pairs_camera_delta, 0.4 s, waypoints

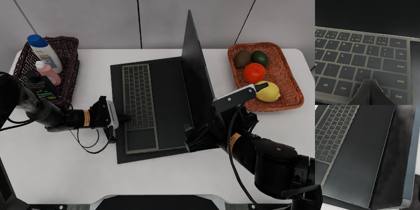R 120 38 530, -25 -25 94, 91 -38 14, 100. L -103 45 732, 79 3 61, 31 83 -46, 0. Camera 688, 0 -49 -87

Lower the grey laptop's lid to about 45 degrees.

R: position x=-20 y=+0 z=+0 rotation rx=+0.2 ry=+0.1 rz=+0.4 | L: position x=-2 y=+5 z=+4 rotation rx=-1.1 ry=-1.6 rz=+1.1
